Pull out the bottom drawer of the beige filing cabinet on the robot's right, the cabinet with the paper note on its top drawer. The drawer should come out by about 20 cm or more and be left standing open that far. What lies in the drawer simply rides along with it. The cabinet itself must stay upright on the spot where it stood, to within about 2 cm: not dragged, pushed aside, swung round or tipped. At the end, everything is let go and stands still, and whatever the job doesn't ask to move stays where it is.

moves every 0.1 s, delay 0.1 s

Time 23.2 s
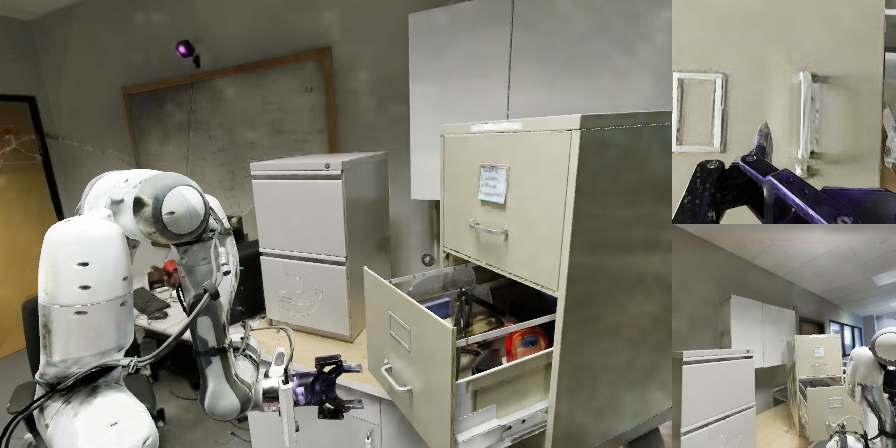C514 R512641423600503504497600498088e426525386

R497490500503500498500
R499490500503500498500
R501490500503500498500
R501491501503500498500
R501492501503500498500
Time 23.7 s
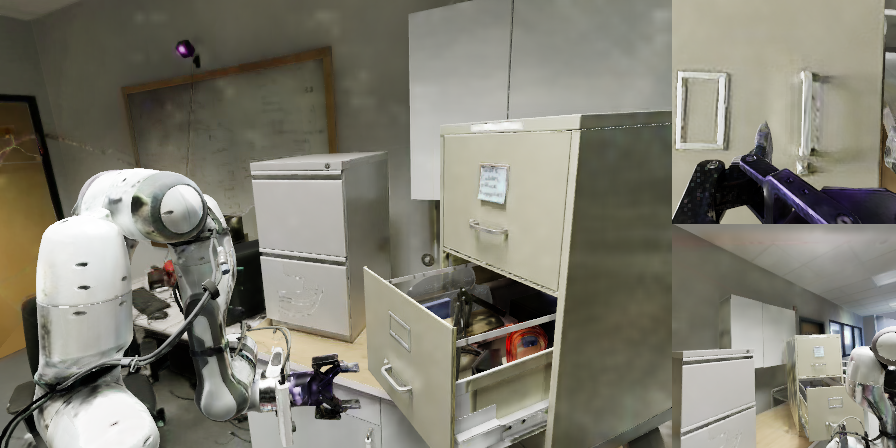C514 R511640423600502504498600498088e425525386

R501493501
R500495500
R500497500
hold
hold
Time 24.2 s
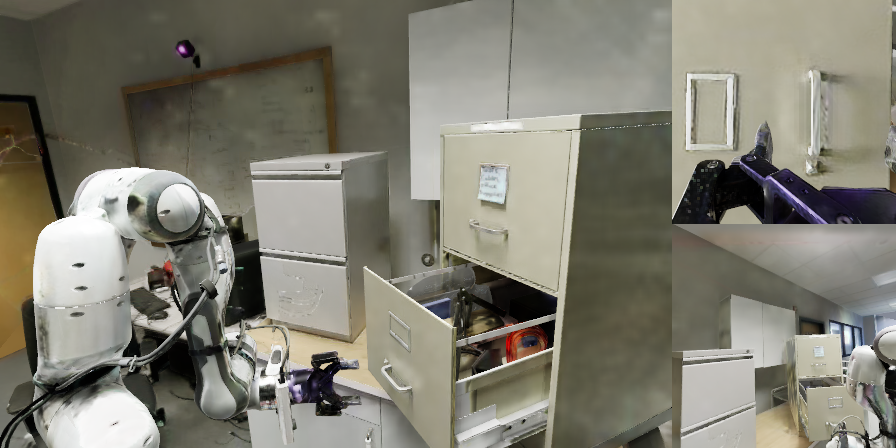C514 R511638423600501504499600500088e425524385

hold
hold
hold
hold
hold
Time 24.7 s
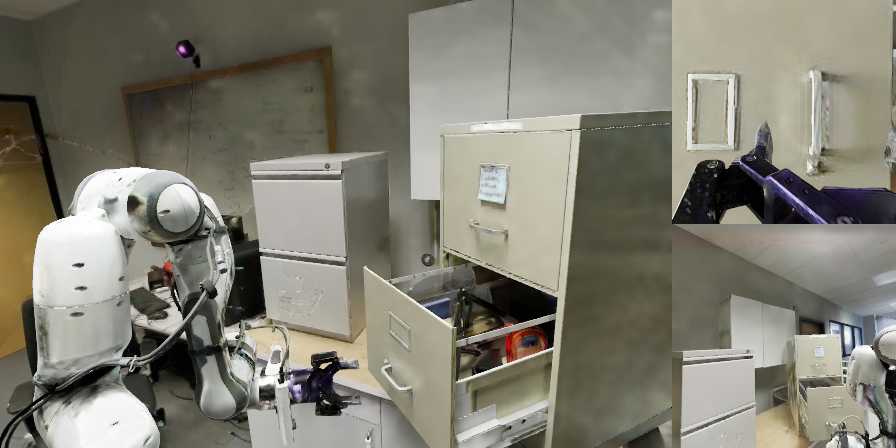C514 R511638423600501504499600500088e425524385

hold
hold
hold
hold
hold
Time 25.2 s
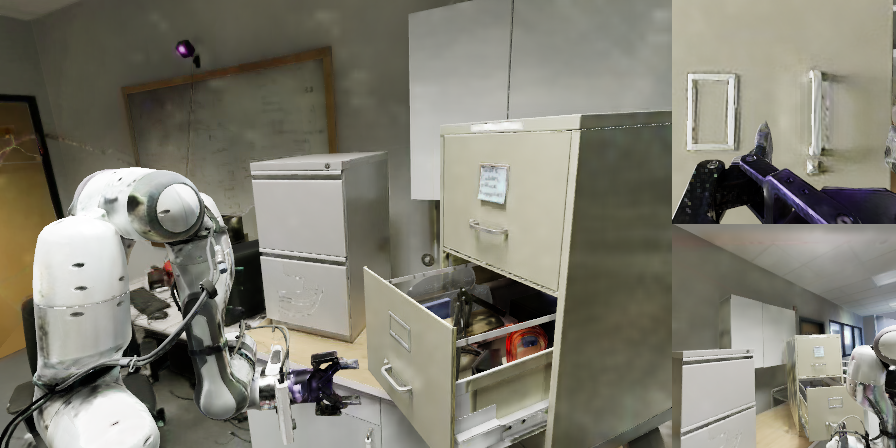C514 R511638423600501504499600500088e425524385

hold
hold
hold
hold
hold
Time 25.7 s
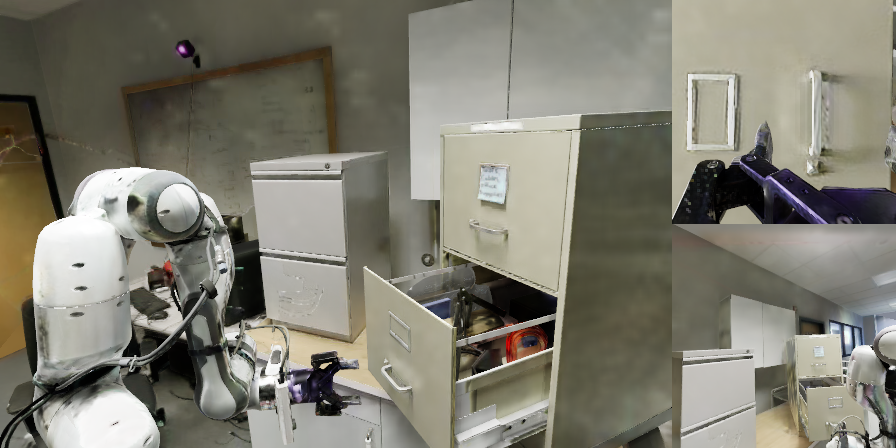C514 R511638423600501504499600500088e425524385

done
